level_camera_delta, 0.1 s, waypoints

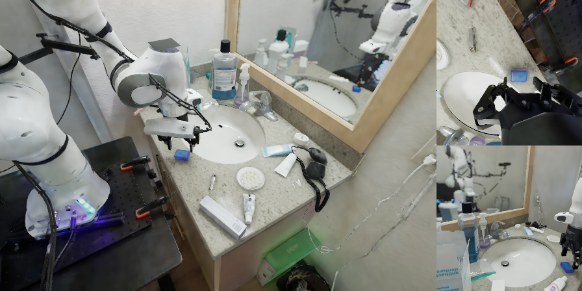R -122 530 522, 1 100 0, -99 1 12, 73. Camera 572, 1 70 71, 100 -2 0

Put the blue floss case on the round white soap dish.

R502521501499500501499
